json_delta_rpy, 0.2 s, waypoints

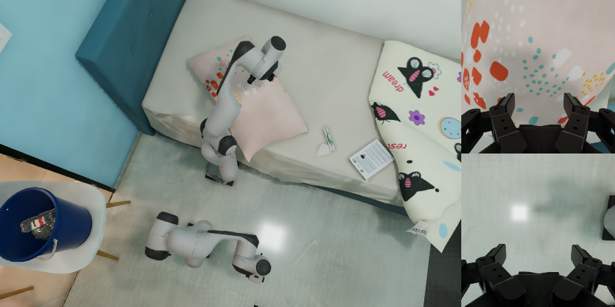R 325 -244 96, -2 -1 -100, -100 -2 2, 85. L 21 625 485, -27 6 -96, -23 -97 1, 63. Camera 151 -154 1742, -9 27 -96, 95 31 0

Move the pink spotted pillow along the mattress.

{"left": {"position": {"x": -6.8, "y": 2.2, "z": -10.3}, "rotation": {"roll": 0.0, "pitch": -0.1, "yaw": 0.0}}}
